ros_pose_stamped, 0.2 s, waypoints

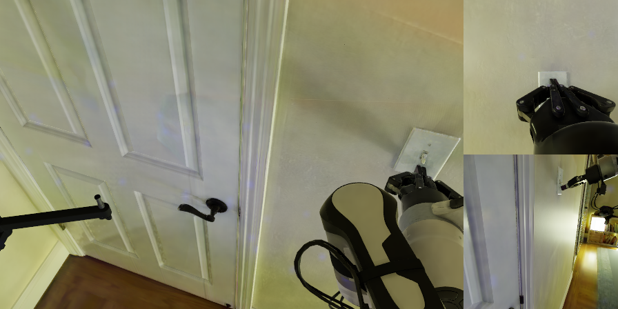R 728 -15 367, 89 27 -38, -29 96 1, 0. Camera 146 2 991, 50 37 -78, 60 -80 0
pose: {position: {x: 0.7278, y: -0.0148, z: 0.3666}, orientation: {x: -0.118, y: 0.822, z: 0.085, w: 0.551}}
gripper: {position: 0.0000}

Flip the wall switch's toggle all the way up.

pose: {position: {x: 0.7291, y: -0.0142, z: 0.3739}, orientation: {x: -0.123, y: 0.824, z: 0.085, w: 0.546}}
gripper: {position: 0.0003}
